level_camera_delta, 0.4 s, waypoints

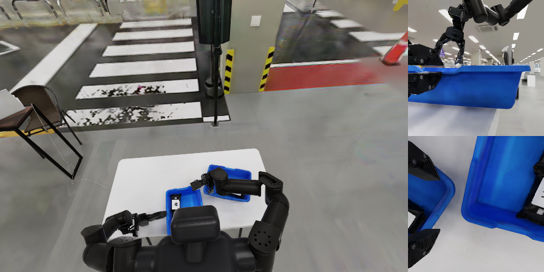R -15 1160 566, -17 95 25, -42 -30 85, 82. L -277 1193 391, 96 0 26, 0 100 0, 11. Camera 1268, -2 75 66, 100 2 0

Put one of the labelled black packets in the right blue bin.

R439501430517449491501 L500500500500500500489
